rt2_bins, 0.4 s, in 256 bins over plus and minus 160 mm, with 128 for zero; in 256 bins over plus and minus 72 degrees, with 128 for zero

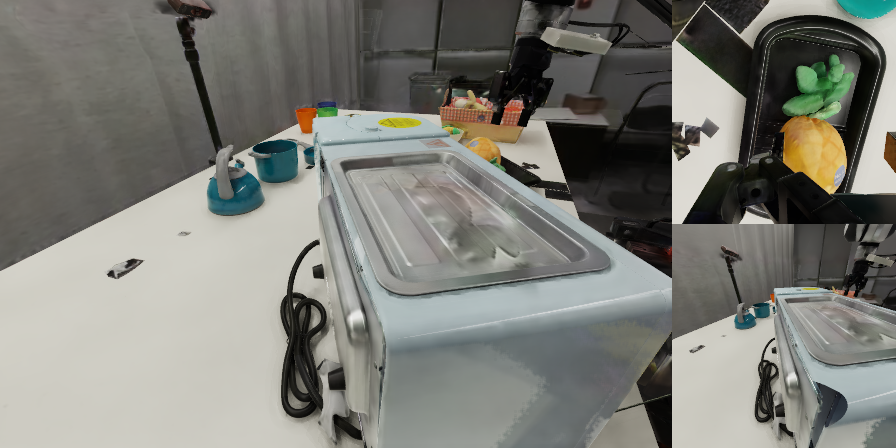R 396 -382 137, 9 15 -98, 70 70 17, 74. Camera 408 450 336, 40 -76 -51, -90 -44 -4

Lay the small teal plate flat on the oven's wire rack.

0 98 156 126 141 116 130 61
